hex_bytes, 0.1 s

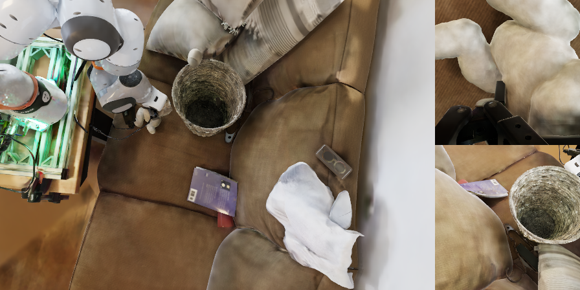R -280 1188 343, -2 100 -1, -34 0 94, 63. Camera 1406, 0 99 15, 100 0 0

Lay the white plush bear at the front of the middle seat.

800800800800800800000
